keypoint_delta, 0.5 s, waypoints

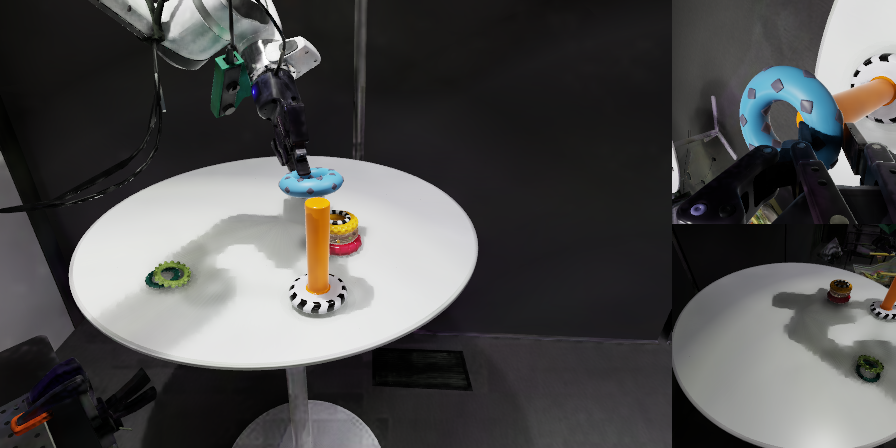R -59 252 624, 29 73 -62, -32 69 65, 30. Camera 482, 0 49 87, 100 1 0

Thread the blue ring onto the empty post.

R508522506491516514504488488
